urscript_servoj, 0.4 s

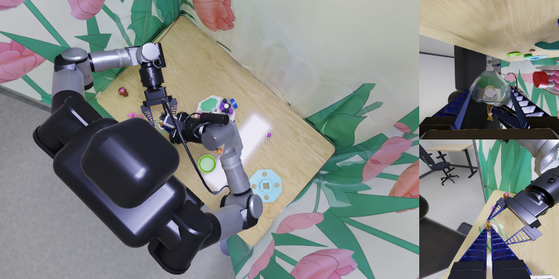R joints -39 -28 42 -115 -83 76 -136, 176 107 196, -39 74 -55, 90 43 -5, 10. L joints -29 54 -42 -79 124 90 26, 185 129 131, -51 -75 -42, 82 -57 2, 82. Camera 157 -153 1235, 9 8 -99, 68 -73 0
servoj([-0.6774, -0.4918, 0.7371, -2.0046, -1.4504, 1.3236, -2.3813]) # right
rq_move(231) # right
servoj([-0.5095, 0.9457, -0.7374, -1.3839, 2.1636, 1.5647, 0.4562]) # left
rq_move(53) # left

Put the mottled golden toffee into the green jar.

servoj([-0.6622, -0.4833, 0.7541, -1.9671, -1.4372, 1.3087, -2.4191]) # right
rq_move(255) # right
rq_move(152) # left
